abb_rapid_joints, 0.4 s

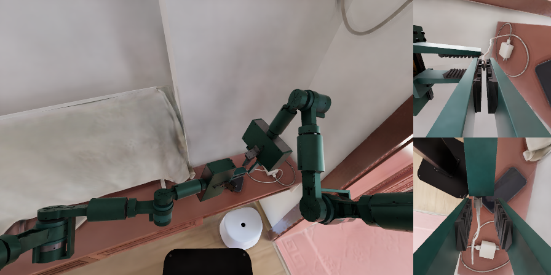R joints -65 105 108 -96 -2 124 -112, 411 -155 201, -15 30 -94, 89 45 0, 25. L joints 55 91 -12 -69 28 22 19, 394 -127 195, 43 -83 -35, -20 29 -94, 6. Torso joints 42. Base. Camera 63 -3 832, 61 0 -79, -1 -100 -1
T_ROB_R: MoveAbsJ [-65.3,104.9,108.1,-96.4,-1.8,124.2,-112.2], vmax, fine, tool0;
T_ROB_R: g_MoveTo 24.8;
T_ROB_L: MoveAbsJ [55.1,90.6,-12.1,-69.0,27.9,22.4,19.2], vmax, fine, tool0;
T_ROB_L: g_MoveTo 5.9;
Set_torso [41.6];
Set_base [0.0,0.0,0.0];

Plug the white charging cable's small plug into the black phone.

T_ROB_R: MoveAbsJ [-65.6,103.6,107.4,-96.6,0.5,124.3,-111.2], vmax, fine, tool0;
T_ROB_R: g_MoveTo 25.0;
T_ROB_L: MoveAbsJ [54.5,90.2,-11.2,-69.1,28.8,22.9,20.2], vmax, fine, tool0;
T_ROB_L: g_MoveTo 0.0;
Set_base [-0.1,-0.1,0.0];
